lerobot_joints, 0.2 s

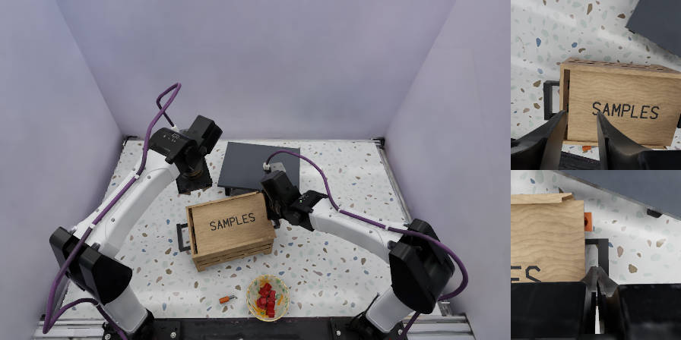R joints 43 94 66 -22 19 22, 331 -52 123, 66 18 -73, 24 -97 -3, 0. L joints -30 98 106 -78 -21 -44, 322 166 249, 46 16 -88, 31 -95 -1, 30. Camera -110 21 871, 62 -2 -78, -2 -100 2
{"right_j1.pos": 43.0, "right_j2.pos": 94.3, "right_j3.pos": 66.3, "right_j4.pos": -21.9, "right_j5.pos": 18.8, "right_j6.pos": 22.4, "right_grip.pos": 0, "left_j1.pos": -30.3, "left_j2.pos": 97.6, "left_j3.pos": 106.0, "left_j4.pos": -78.3, "left_j5.pos": -21.4, "left_j6.pos": -43.7, "left_grip.pos": 35}

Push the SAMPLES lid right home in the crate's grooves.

{"right_j1.pos": 43.2, "right_j2.pos": 94.3, "right_j3.pos": 66.4, "right_j4.pos": -22.4, "right_j5.pos": 19.7, "right_j6.pos": 22.4, "right_grip.pos": 0, "left_j1.pos": -30.3, "left_j2.pos": 97.6, "left_j3.pos": 106.0, "left_j4.pos": -78.3, "left_j5.pos": -21.4, "left_j6.pos": -43.7, "left_grip.pos": 35}
